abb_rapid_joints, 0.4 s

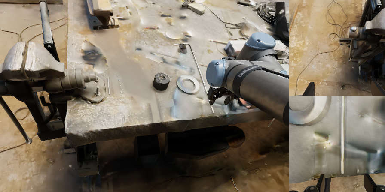R joints -102 -94 -120 -60 90 -1, 402 -535 60, -6 1 -100, -21 -98 0, 65. L joints -43 -53 -111 -85 70 41, 374 379 375, 48 1 -88, 2 -100 0, 88. Camera 75 -2 712, 52 -29 -80, -30 -94 15
T_ROB_R: MoveAbsJ [-102.2,-93.6,-119.6,-60.0,90.0,-0.5], vmax, fine, tool0;
T_ROB_R: g_MoveTo 65.1;
T_ROB_L: MoveAbsJ [-43.4,-53.1,-110.9,-84.8,70.1,41.4], vmax, fine, tool0;
T_ROB_L: g_MoveTo 87.5;

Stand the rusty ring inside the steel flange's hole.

T_ROB_R: MoveAbsJ [-101.3,-104.5,-103.3,-64.6,90.0,-9.8], vmax, fine, tool0;
T_ROB_R: g_MoveTo 65.6;
T_ROB_L: g_MoveTo 87.6;
